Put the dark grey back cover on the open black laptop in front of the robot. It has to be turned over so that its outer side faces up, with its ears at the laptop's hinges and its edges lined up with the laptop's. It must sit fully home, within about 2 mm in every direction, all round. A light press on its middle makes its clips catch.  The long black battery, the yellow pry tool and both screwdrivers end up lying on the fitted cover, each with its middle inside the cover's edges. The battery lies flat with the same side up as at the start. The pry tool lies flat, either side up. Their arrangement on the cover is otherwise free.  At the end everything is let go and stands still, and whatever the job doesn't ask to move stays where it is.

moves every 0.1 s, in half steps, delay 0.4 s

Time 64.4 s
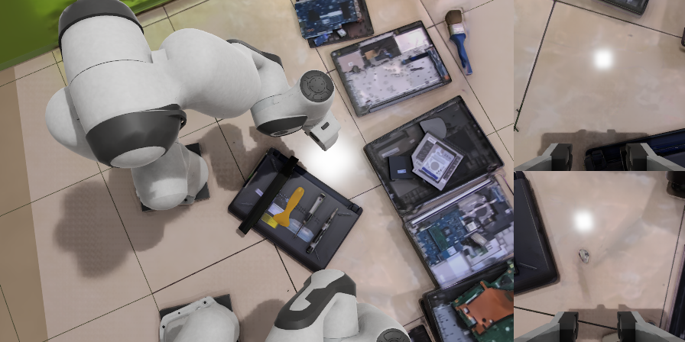C581 R562743202500600500560501420029e477613193 L536747325501600501566500425040e460613300

L487478520497510503500
L486478515497510503500
L486480515497510503500
L486480515497510503500
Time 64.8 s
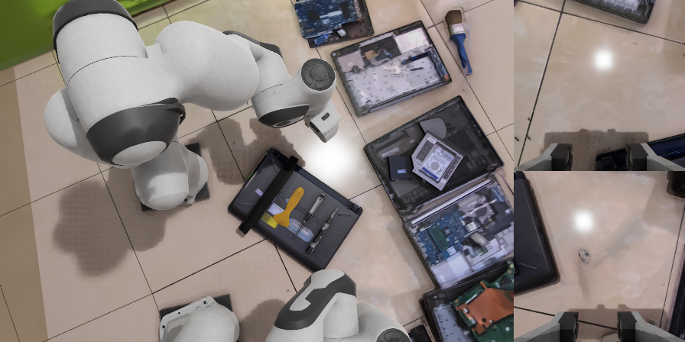C581 R562743202500600500560501420029e477613193 L536745330501600502564500423040e459613301

L486482509497510503500
L487482505497508503500
L485484501497508503500
L486486499497506503500
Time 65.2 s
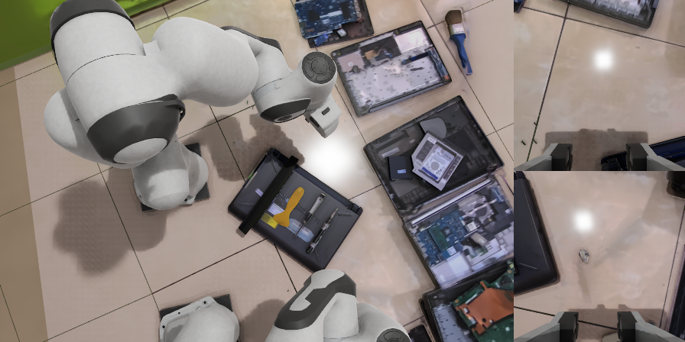C581 R562743202500600500560501420029e477613193 L536744333501600502563501422040e458612301

L486486497497506503500
L486486497497506503500
L488486497498506502500
L492488498
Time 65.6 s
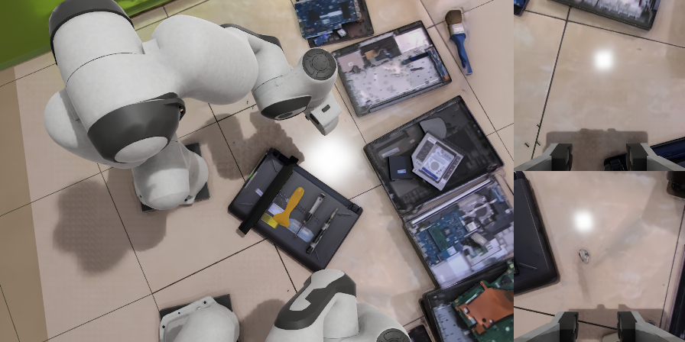C581 R562743202500600500560501420029e477613193 L536744334501600502562501422040e458612301

L495494497
L495500495
L497504493
L497506493
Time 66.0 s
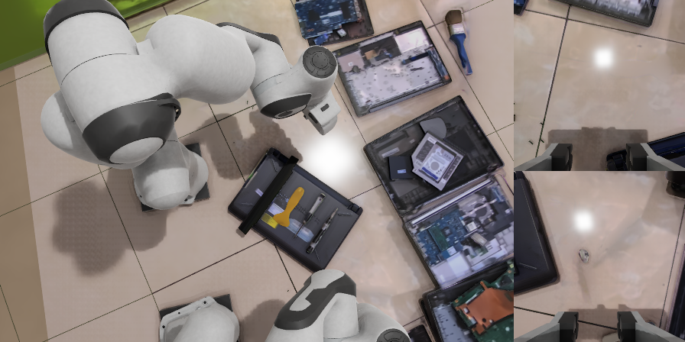C581 R562743202500600501560501420029e477613193 L535742334499600501560501420040e457612301

L499504496
L500504498
hold
hold
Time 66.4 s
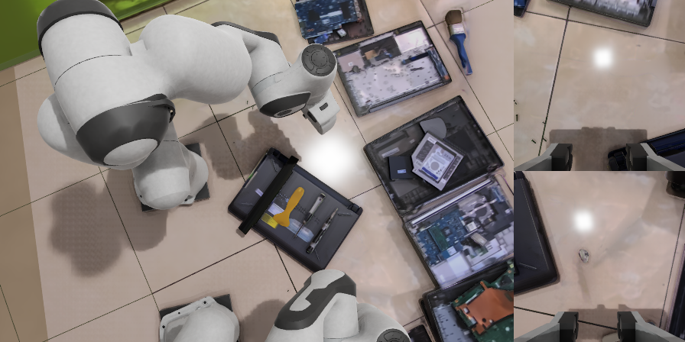C581 R562743202500600501560501420029e477613193 L534742334499600501559501419040e455612300

hold
hold
hold
hold
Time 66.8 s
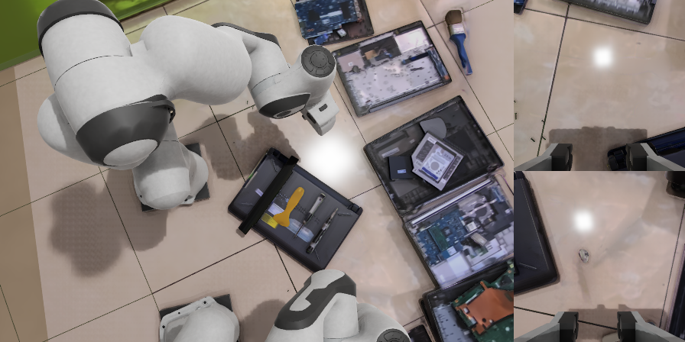C581 R562743202500600501560501420029e477613193 L534742334499600500559501420040e455612300

hold
hold
hold
hold
hold
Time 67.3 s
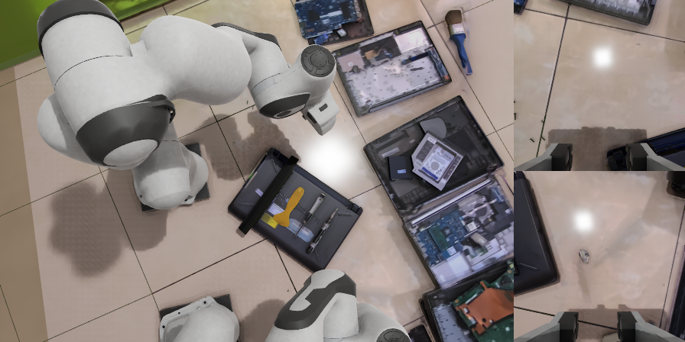C581 R562743202500600501560501420029e477613193 L534742334499600500560501420040e455612300

hold
hold
hold
hold
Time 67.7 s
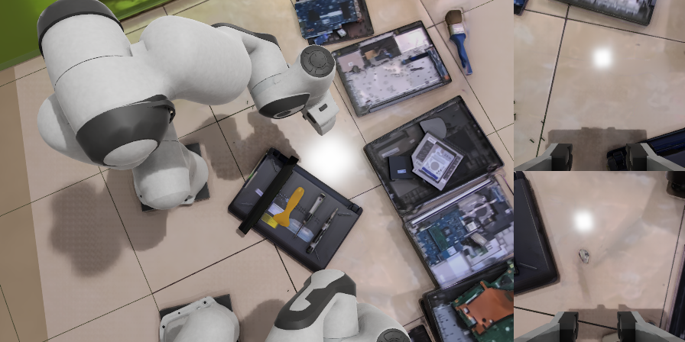C581 R562743202500600501560501420029e477613193 L534742334500600500560500420040e455612300

hold
hold
hold
hold
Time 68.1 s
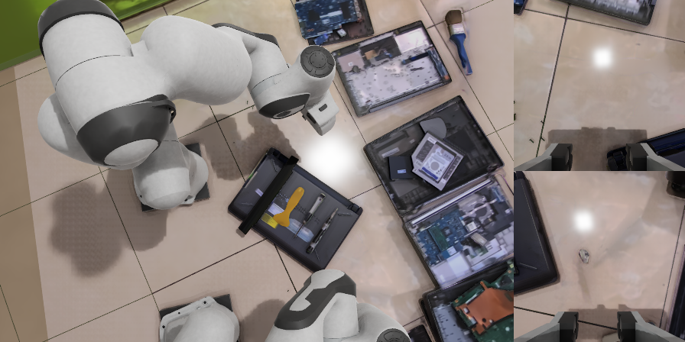C581 R562743202500600501560501420029e477613193 L534742334500600500560500420040e455612300

done
